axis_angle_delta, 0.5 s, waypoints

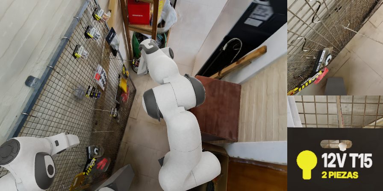R 686 -310 279, 44 60 -66, 80 -60 -2, 40. L 321 233 501, -2 0 -100, 1 -100 0, 78. Camera 169 -118 1219, 29 -13 -95, -44 -90 -2

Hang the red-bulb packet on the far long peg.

right position: 1.1 0.8 -1.4; rotation: 0.75 -0.66 0.09 12.6; gripper: 3.7
